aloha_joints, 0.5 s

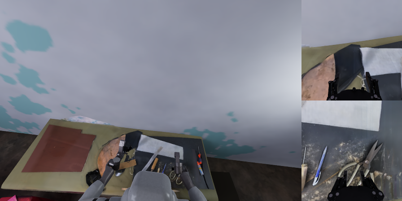R joints 2 27 -27 -88 68 52 -49, 367 -247 75, 26 -6 -96, -9 -100 4, 33. L joints -6 37 32 -89 -41 15 12, 532 240 205, 84 -19 -50, -23 -97 0, 68. Camera -61 2 1454, 70 1 -71, 3 -100 1
[-0.098, 0.653, 0.563, -1.551, -0.708, 0.265, 0.210, 0.97, 0.034, 0.471, -0.472, -1.542, 1.184, 0.909, -0.847, 0.47]

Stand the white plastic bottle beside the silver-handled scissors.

[-0.098, 0.653, 0.563, -1.551, -0.708, 0.265, 0.210, 0.98, 0.079, 0.855, -0.531, -1.440, 1.053, 0.867, -0.346, 0.53]
